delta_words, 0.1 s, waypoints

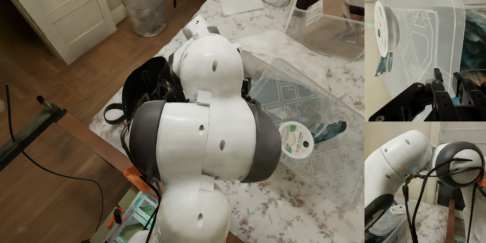R 248 677 409, 64 63 -45, -51 78 36, 18. Camera 965, 0 91 42, 100 0 0

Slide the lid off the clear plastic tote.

R left 4 down 7 near 4 cw 1 close 18
